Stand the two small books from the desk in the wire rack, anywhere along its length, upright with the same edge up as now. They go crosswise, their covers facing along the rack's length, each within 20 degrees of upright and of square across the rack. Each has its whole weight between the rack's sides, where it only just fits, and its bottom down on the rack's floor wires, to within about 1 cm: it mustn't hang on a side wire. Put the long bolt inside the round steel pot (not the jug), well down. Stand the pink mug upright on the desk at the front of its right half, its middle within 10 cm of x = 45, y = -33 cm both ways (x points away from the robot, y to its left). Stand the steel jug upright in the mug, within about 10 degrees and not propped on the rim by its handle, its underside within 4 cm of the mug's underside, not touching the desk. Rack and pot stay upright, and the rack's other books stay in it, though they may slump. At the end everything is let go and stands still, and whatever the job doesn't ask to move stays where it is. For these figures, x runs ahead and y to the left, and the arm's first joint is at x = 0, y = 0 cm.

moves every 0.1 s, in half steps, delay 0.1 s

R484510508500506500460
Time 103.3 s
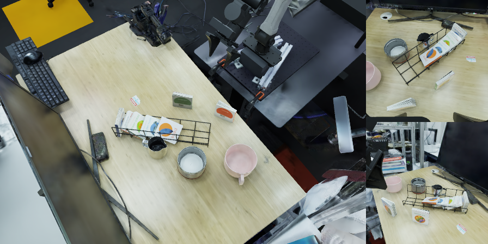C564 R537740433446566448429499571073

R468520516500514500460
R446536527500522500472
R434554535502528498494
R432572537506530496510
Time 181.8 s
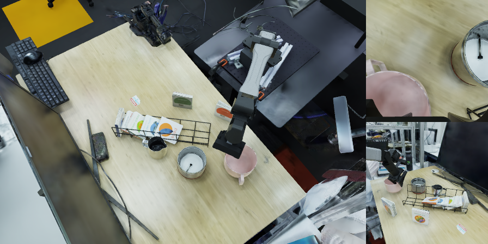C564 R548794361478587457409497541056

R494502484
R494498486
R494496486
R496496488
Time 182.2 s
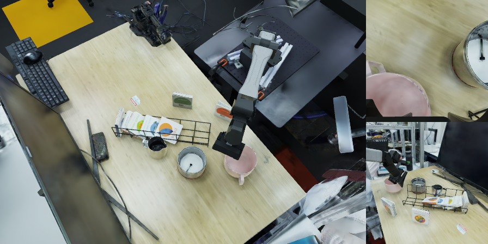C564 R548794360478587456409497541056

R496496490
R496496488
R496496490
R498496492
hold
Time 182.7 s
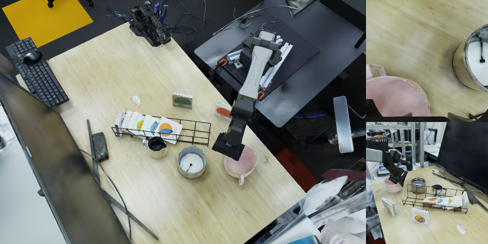C564 R547794359477586455409498541056

hold
hold
hold
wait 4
R500500502500500498460
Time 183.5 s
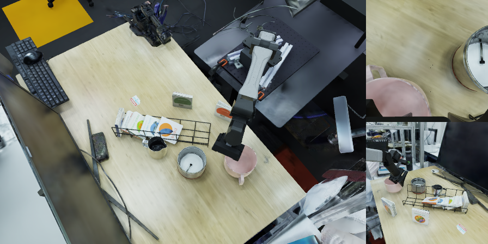C564 R547794359477586455409498541056

R500500502500500498460
R500500502500500498460
R500500502500500498480
hold
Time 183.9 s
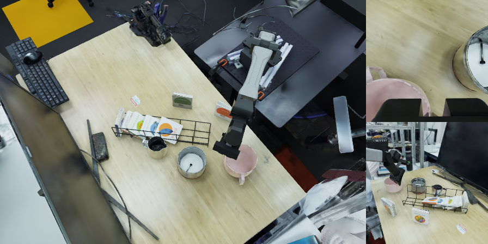C564 R547794359477586454409498541003

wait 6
R498454496492500504497
R496406492484500508497
R488368502480502510497
R478328512476504510497
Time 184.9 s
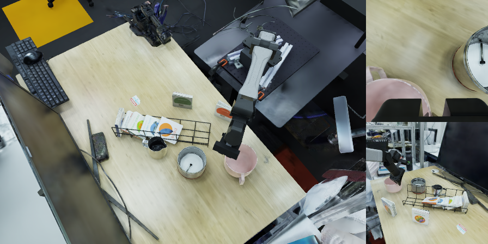C564 R547793359477586454409498541003

R482338510476504510497
R472330526478508510497
R459334544482512508497
R468370542488510506497
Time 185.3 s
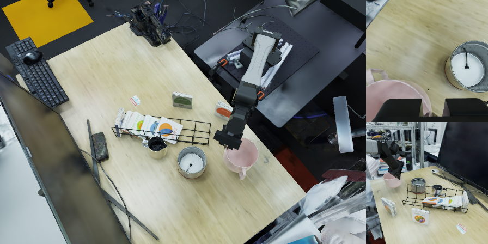C564 R545777361474582450410498543003

R461364556490510506497
R461356566490512506497
R455348581492514506497
R465364564490512506497
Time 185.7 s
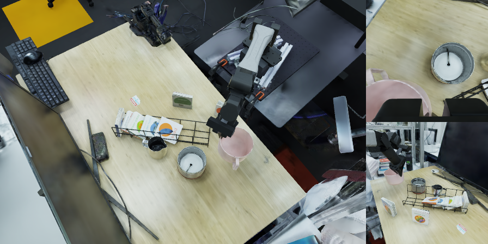C564 R539768368472583452412498548003

R461364572490514508497
R461386576492514506497
R457404586494516504497
R455412587494516504497
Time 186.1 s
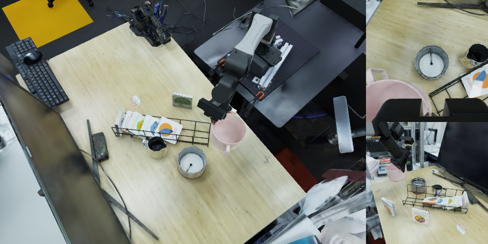C564 R531757377468583454416498555003

R451420589494518506497
R453430587494516506497
R457440588494516506497
R475452566496510504497
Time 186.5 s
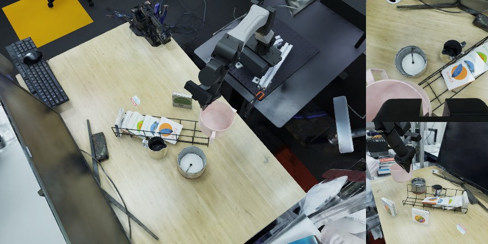C564 R520751390462582458424498565003

R475460564496510504497
R469462566496512504497
R463462578496514504497
R473456560494510506497
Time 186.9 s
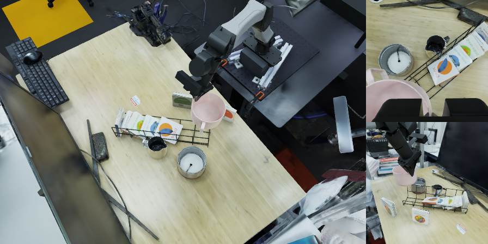C564 R514752399460584463429497570003

R469454566494512508497
R469454566492512508497
R461456574492514508497
R473456554492508508497
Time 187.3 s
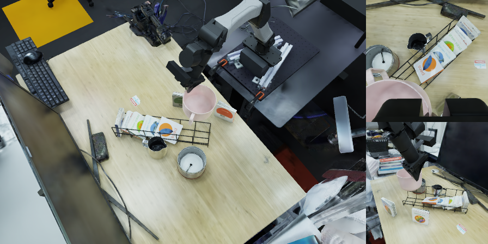C564 R507752409458585468435497576003

R465456558492510510497
R465456558492510510497
R459458568492512510497
R471456550492508510497
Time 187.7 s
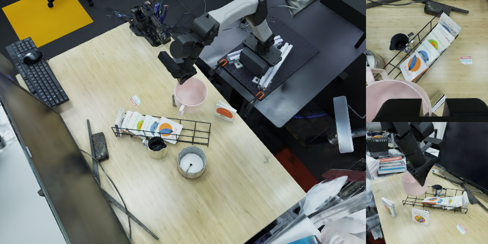C564 R501752417456585471441497581003

R467458556492510510497
R463460556492510512497
R455462565492512512497
R467462548492508512497
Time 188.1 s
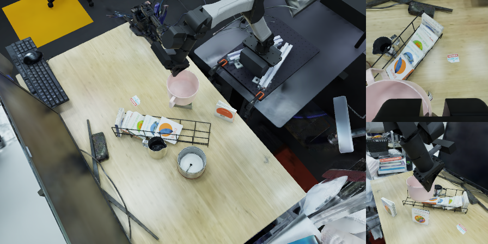C564 R494752426454585475447497585003

R461466550492510512497
R457472550492510512497
R447478557492512512497
R460478538494508512497
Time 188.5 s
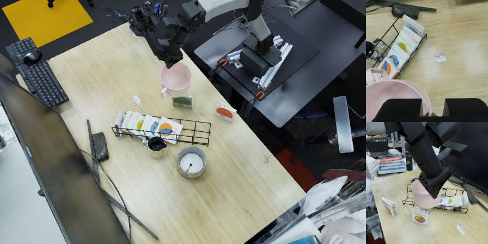C564 R488752436452585478454497589003

R451488543496510510497
R446500541496510508497
R435510549496512506497
R448508535496508506497
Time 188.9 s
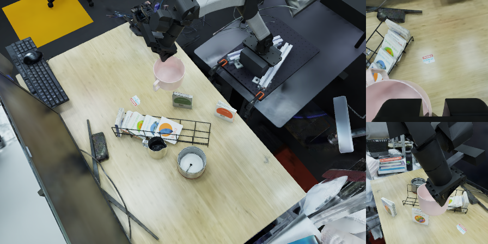C564 R482753444450585482461497592003

R445502545496510508497
R445494549496510510497
R435490555496512512497
R450486539496508512497
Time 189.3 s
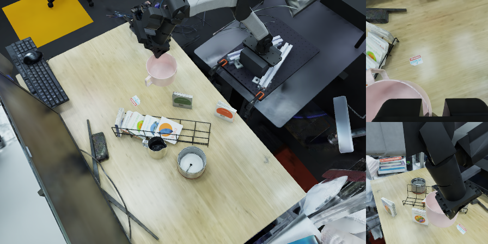C564 R475758453450586486468497595003

R451502543496510510497
R453516543496508506497
R443526549496510508497
R441542545498510506497
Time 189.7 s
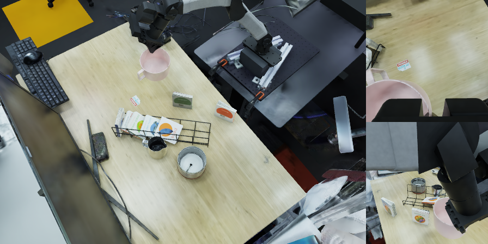C564 R469762462450586490475497597003

R445550547498510506497
R446550541498508508497
R450552533498506508497
R452560529498504508497
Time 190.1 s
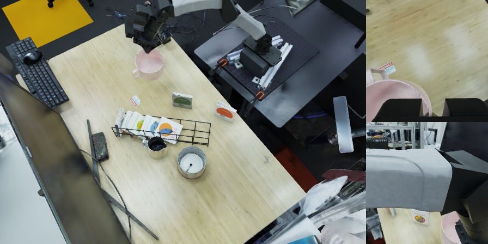C564 R463772470451587493482497598003

R460566526498504504497
R468568522
R476562518
R480546512498500504497
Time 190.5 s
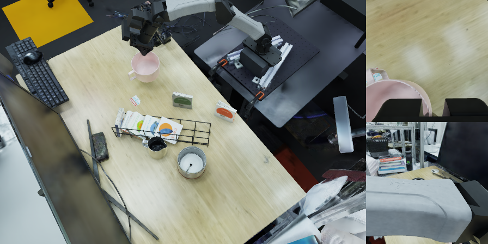C564 R459783474452588495484497599003

R482536506
R482528502498500508497
R486528502498498506497
R488520502
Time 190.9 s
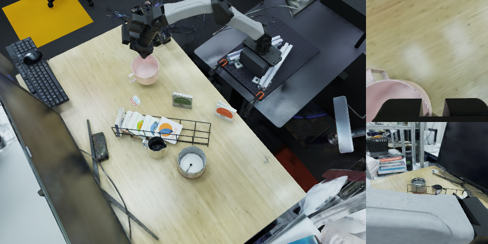C564 R458788475452588495485497599003

R488518502
R490520502
R492524502
R494526502
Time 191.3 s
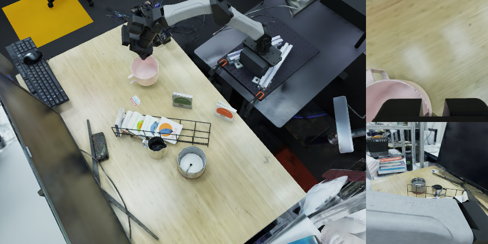C564 R457790474451587495485497599003

R494528502
R496522502
R494514502
R496512502
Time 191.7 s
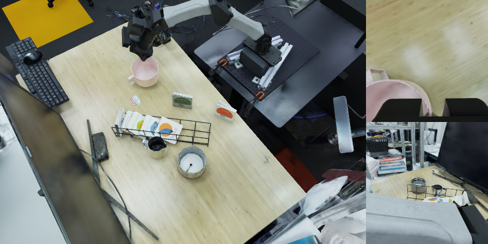C564 R457792474451587495485497599003

R496512502
R498512502
R498512502
R498510502
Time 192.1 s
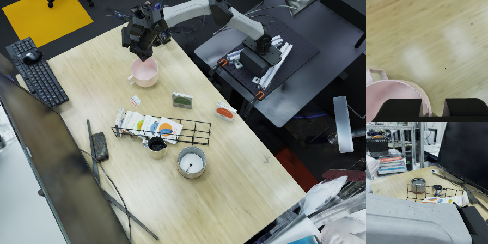C564 R457793475450587494485498599003

R500504500
hold
hold
hold
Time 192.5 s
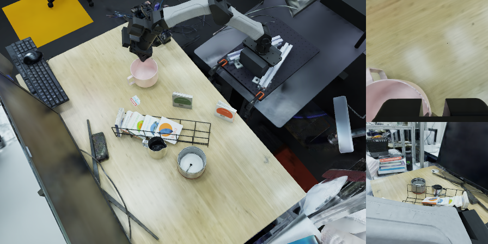C564 R456793475450586493484498599003

hold
R504502502
R504500502
hold
R504500502
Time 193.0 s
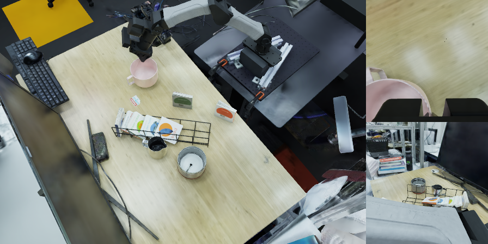C564 R456794475450586493484498599003

R504500502
R504500502502502498531
R504500502502502498531
R502498502502502498525
R502496504
R500496502
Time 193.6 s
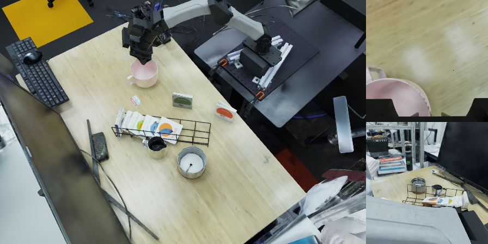C564 R456794475450586493484498599034

R500496502
R500496502
R498496500
R496494498
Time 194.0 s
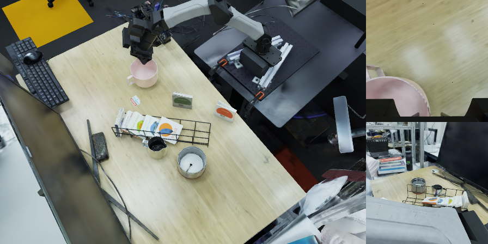C564 R457794475451587494484498599033

R494494498
R494494500
R494494500
R496498498
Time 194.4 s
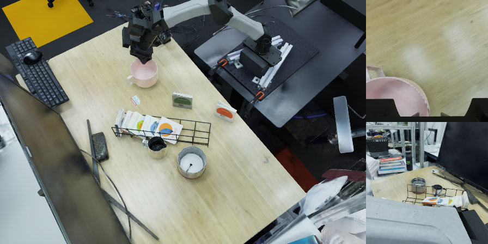C564 R457794475451587495485497599033

hold
hold
hold
R500504500
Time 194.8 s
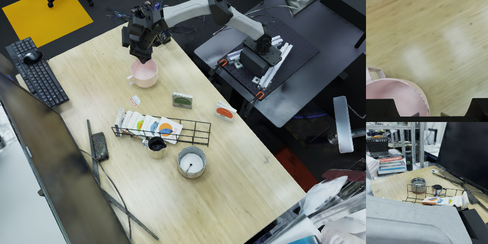C564 R456793475450586495485497599033

R500504500
R500504500
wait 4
R494452498498500510500
R490406498496500520500
R488366492496498528500
R486328486494498538500
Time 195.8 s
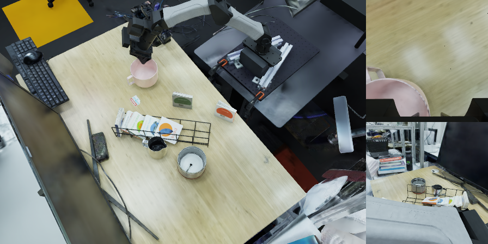C564 R456793475450586495485497599033

R488342486494498534500
R502362464494496532500
R515396440494492528500
R529436414494488522500
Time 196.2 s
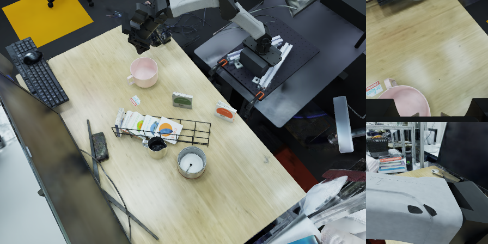C564 R455774474439579493485497599033

R531454400494486520500
R525456406494488520500
R521450412494490522500
R519444418492492524500
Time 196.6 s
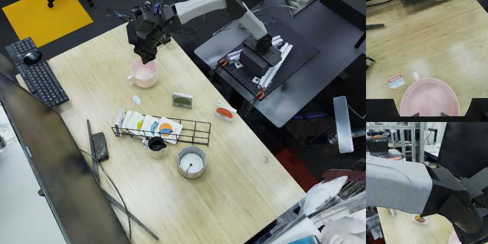C564 R461775459438578486476498597033

R519442422492494526500
R521442418492494526500
R521444416492492524500
R521446418492492524500
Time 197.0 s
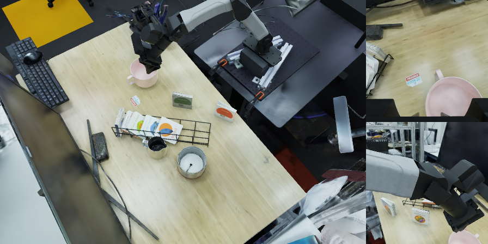C564 R466775444436574481470498596033

R523446416490492524500
R527446418490492522500
R525444420490492522500
R525442418490492522488
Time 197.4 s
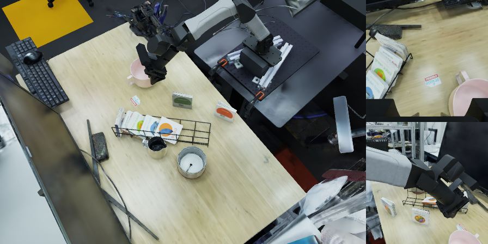C564 R471775431434572476464499593033

R527444416490492522488
R527446420490494522500
R529448418490494522500
R529450418488494520500
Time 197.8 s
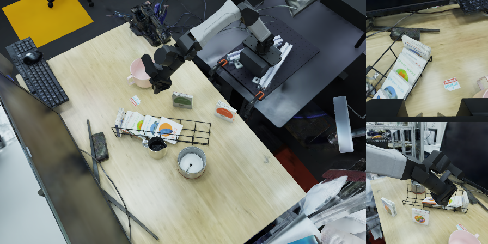C564 R476774417433568471459498591022

R527452422488494518500
R529458422490492518500
R527466420490492516500
R525470420492492516500
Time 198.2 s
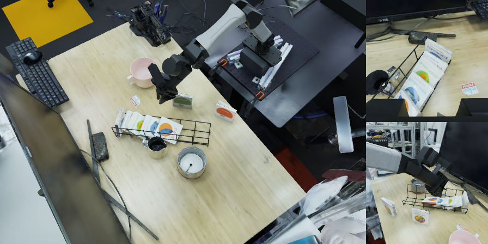C564 R481772405431564466454498589022

R523488418494492514500
R519506418494494510500
R517524418496494508500
R509520444498496506500
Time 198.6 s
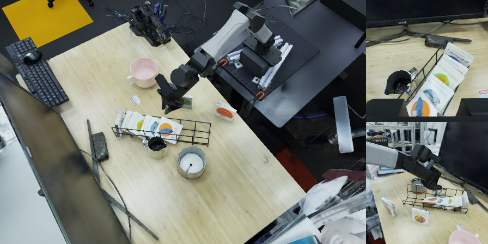C564 R486774393432562462449497586022

R511504444496496508500
R509482444492496512500
R507470438490496514500
R511472438490496512500
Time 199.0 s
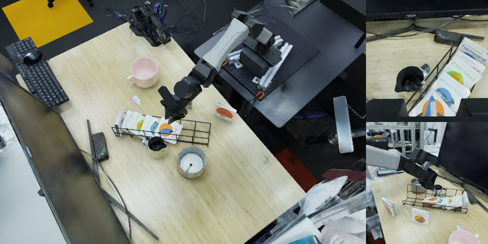C564 R489777386432562460447496584022

R509478446492496510500
R506486458494498508500
R502490468494498508500
R500490474494498508500
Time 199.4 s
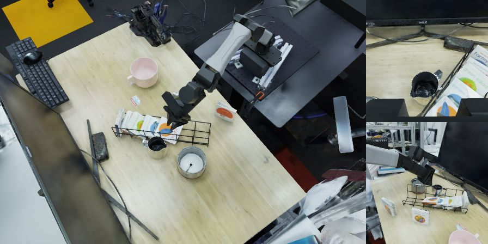C564 R491776380432559457445496583022

R502488474494498508500
R502486470494498508500
R502484468494498508500
R502484468494498508500
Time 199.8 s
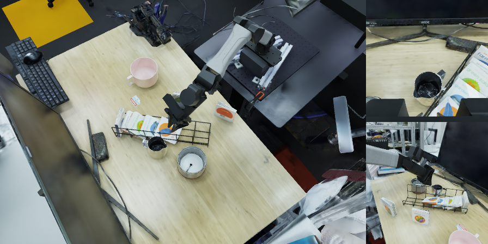C564 R492777378432559457444496583022

R502486476494498506500
R500486484494500506500
R498488488496500504500
R496488488496500504500
